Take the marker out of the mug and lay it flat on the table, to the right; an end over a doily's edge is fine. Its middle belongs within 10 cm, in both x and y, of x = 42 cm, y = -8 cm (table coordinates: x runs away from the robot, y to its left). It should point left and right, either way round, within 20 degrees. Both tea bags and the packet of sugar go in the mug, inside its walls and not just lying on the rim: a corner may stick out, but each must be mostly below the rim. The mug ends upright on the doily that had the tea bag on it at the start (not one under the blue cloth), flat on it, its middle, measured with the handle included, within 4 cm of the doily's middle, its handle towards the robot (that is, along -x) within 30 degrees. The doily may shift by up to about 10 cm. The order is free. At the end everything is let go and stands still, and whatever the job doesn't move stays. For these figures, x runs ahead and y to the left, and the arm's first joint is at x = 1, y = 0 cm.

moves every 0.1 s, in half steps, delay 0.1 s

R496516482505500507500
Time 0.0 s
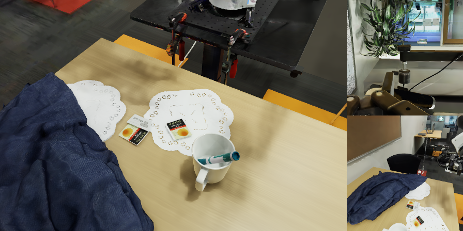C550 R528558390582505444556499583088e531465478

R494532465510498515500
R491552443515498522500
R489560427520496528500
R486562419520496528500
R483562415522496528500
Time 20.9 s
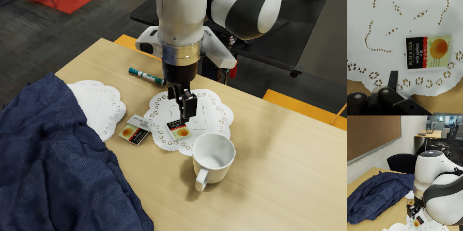C550 R502637365498600500538500407080e554490429

R510500501
R506500501
hold
hold
hold
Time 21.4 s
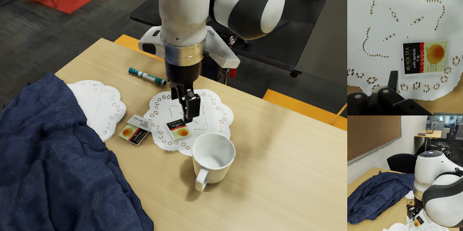C550 R504637365499600500538500407080e555490429

hold
hold
hold
R498518500
R496536501500498498500
R494556501
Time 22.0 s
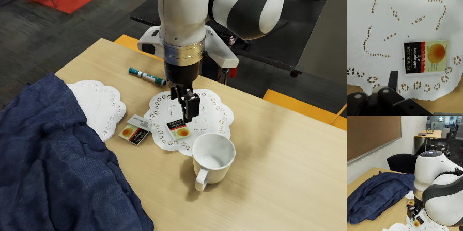C550 R504638365500600500538500408080e555491428

R492568499500496500500
R489568495
R489550491
R493542489
R495534489
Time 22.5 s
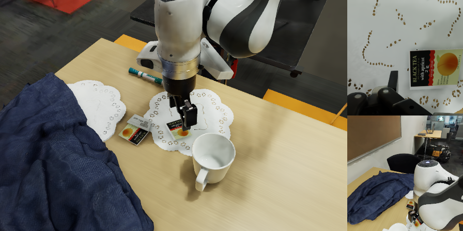C550 R503648366501600502540501408080e554497423

R495530489496498502500
R495526491
R493520491
R495520491
R495520491
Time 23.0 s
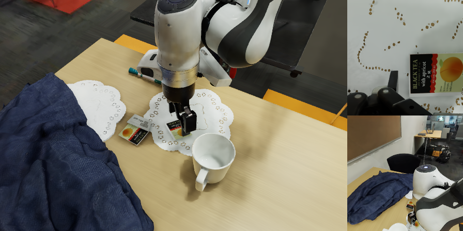C550 R503652366501600502541502409080e553500421

R497522490494500503500
R495520491495500505500
R495514493
R495508493
R497504492
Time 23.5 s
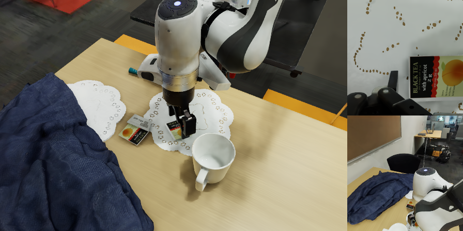C550 R503655366501600502541501409080e553502420

R497502490
R497502492
R499502494
hold
hold
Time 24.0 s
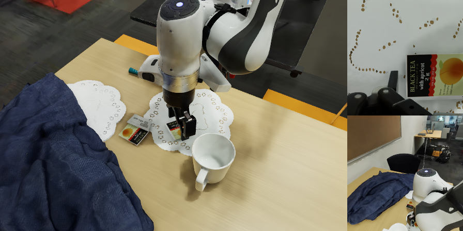C550 R502655365500600500541501409080e552502419

hold
hold
hold
R502496502500500498484
R500496502500500498484
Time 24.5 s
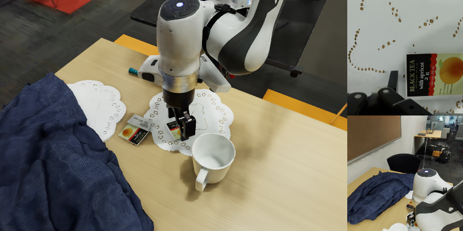C550 R502656365499600500541500409078e552502419

R502494502500500498474
R502492502500500498483
R502492502500500498475
R504490501502500498479
R505492505502500500469
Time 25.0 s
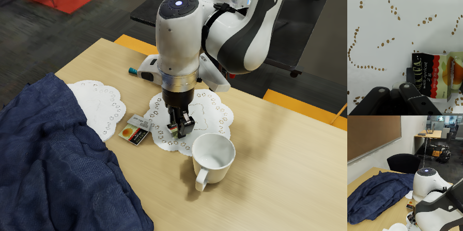C550 R502655364500600499541499409040e552502420

R505494507502500500478
R503494508502500500462
R503496508504500499470
R503496510504500499479
R503500512504500499486
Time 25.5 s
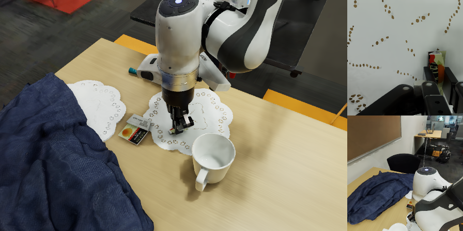C550 R502654364500600499541499409014e551501420

R503500512504500499487
R503500512504500499487
R503500512
R503500512
R503500510
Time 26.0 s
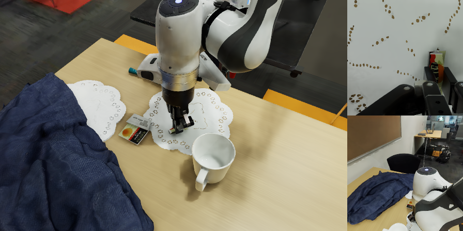C550 R502654364500600499541499409013e552501420

R503500508
R501500504
hold
R500474500
R500450500
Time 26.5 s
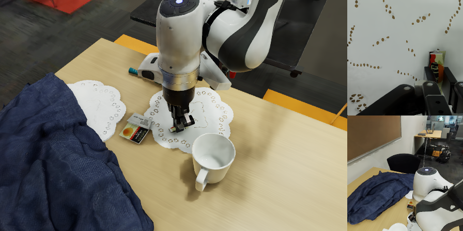C550 R502654365500600500541500409013e553500421

R501408496
R506372487498500496490
R520364467499504490490
R532368452500506482490
R542400432503508475490
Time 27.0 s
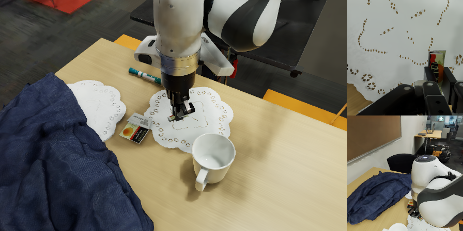C550 R503640364501600504541503409013e555494426

R544430416504510471490
R537456407505510473490
R531474397507510473490
R529486394507508475490
R527496394507508475490
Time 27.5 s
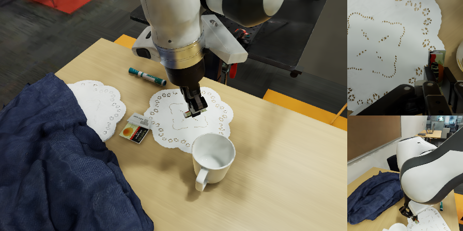C550 R513626353521597509535501406013e552491428

R522502402505506479490
R519506411502506482490
R518506419500506484490
R519506425498506484490
R515502430498506486490
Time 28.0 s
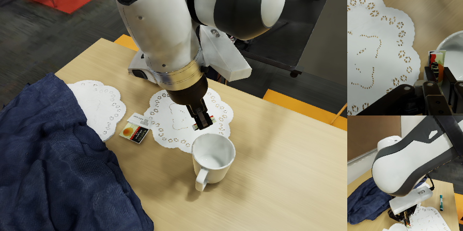C550 R517625344530594514532503405013e548497422

R514502434497506488490
R512502438497506488490
R513502442495506489490
R513500442495504489490
R511500444495504489490
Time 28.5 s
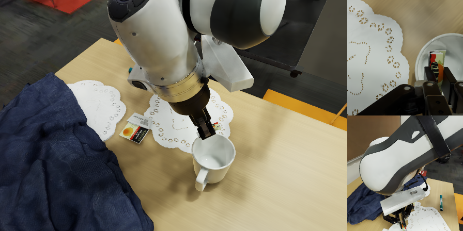C550 R519624340535593515531504405013e547501420

R510500450495504491490
R506502455493504491490
R505504459493504493490
R505502461493504493490
R505502461493504493490
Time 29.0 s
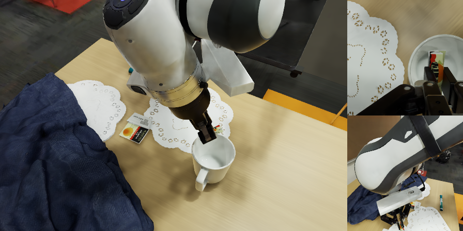C550 R519624338536592515530504405013e545503419

R504502467493502495490
R501502478
R500500488
R501500496
hold
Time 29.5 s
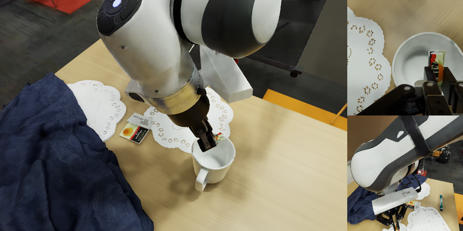C550 R520625333539591512529500404013e544505418

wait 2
R501498504
R501498504
R501498504
R501498504
R501498504
R501498504
R503508506
R505520505
R509538507
R511550507
R508550503
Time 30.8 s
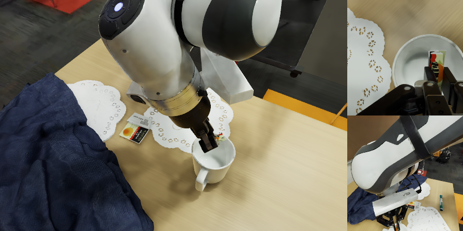C550 R521626334540591513529501404013e544506417

R504550499
R501544496
R501540494
R499534494
R499532492
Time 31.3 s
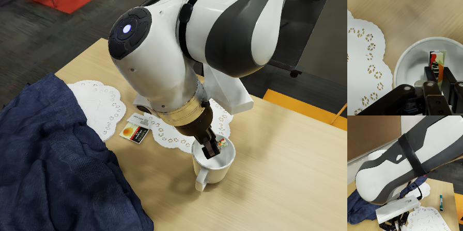C550 R523633336540591514530501405013e544509416

R499530492
R499530492
R499528492
R497524492497502504540
R495518493497502504540
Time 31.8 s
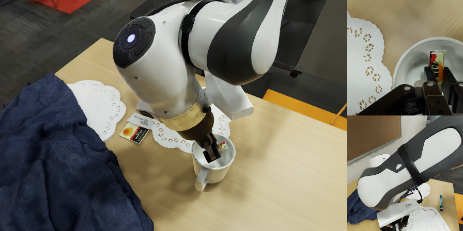C550 R523637336540591514530501405013e545510415

R495514491496502502540
R495510491496502502533
R495510491496500502524
R495510491496500502515
R497510492496500502507
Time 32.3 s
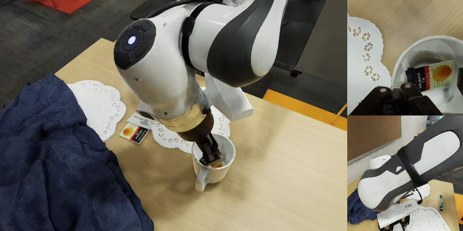C550 R523637335540591513530501404055e545511415

R497508494
R500506498
R500502500
hold
hold
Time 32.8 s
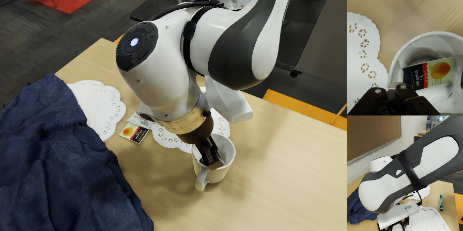C550 R523639335539591512529500404055e545511414

hold
hold
hold
hold
hold
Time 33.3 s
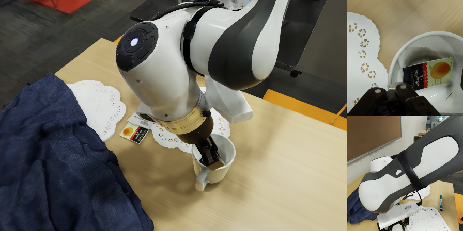C550 R523639335539591512530500404055e545511414

hold
hold
hold
hold
hold
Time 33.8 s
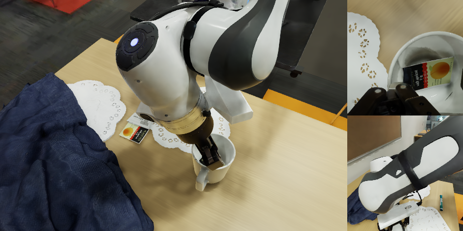C550 R523639335539591512529500404055e545511415

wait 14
R496486499502500500495
R494472497502500500495
R490450499500502502486
R485434506500506502491
R485440526497516506489
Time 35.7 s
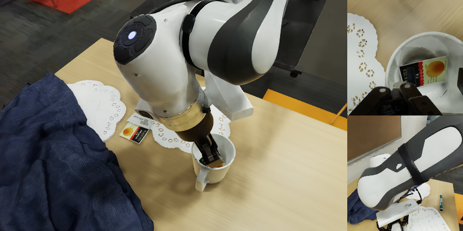C550 R522635333539591510529498404044e545509416

R488450546496524513500
R494472563492532517494
R503486570488538520500
R509502567490536517495
R508512562492532513500
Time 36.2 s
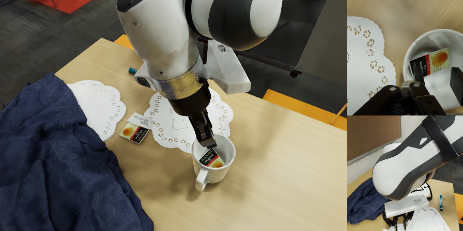C550 R520629339534594498515493401034e548498422

R506520544495522509500
R501524526497516506500
R499524510499510504500
R498520498499506504500
R499518492
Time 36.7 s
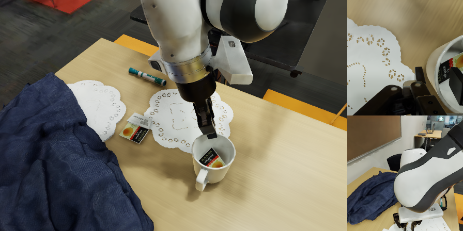C550 R521633347529595492504490401032e551493426

R499520490
R499524490
R497530488
R495530489
R493526489
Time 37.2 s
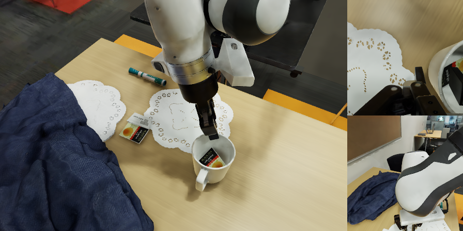C550 R523635347529595491503490401032e552493426

R490522487
R490516485
R490514485
R490512483
R490512483
R492512485
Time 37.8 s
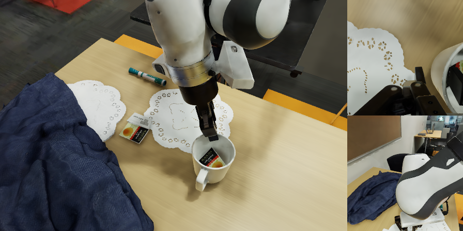C550 R522637347529595491503490401032e552494425

R494510487
R495508491
R497504494
hold
hold
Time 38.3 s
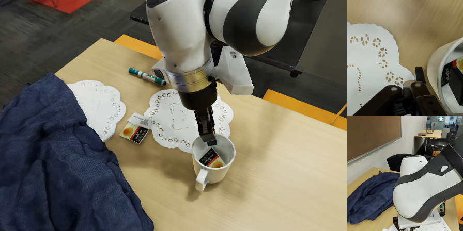C550 R522639345528596491503490401032e552496424

R498494502
R498496502
R500496502
R500496502
R502496502
R502496502
R502496502
R502496502
R502496502500500500469
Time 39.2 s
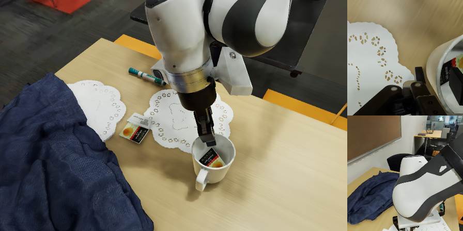C550 R521639345528596491503490401032e552496423

R502496502500500500469
R502496502500500500470
R502496502500500500480
R502496504500500500489
R502498504500500500494
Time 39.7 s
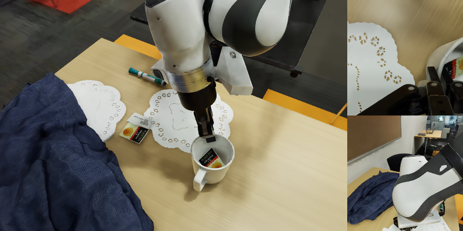C550 R521638345528596491503490401007e552496423

R502498504500500500494
R502498504500500500494
R502498504
R502498504
R502498504
hold
R500486502
R498474500
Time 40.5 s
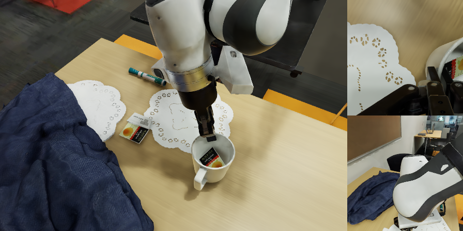C550 R522638345528596491503490401007e552496424

R491468505500486500494
R485464508500474500494
R478468517502458500494
R472476522502450500494
R467482522502444498494
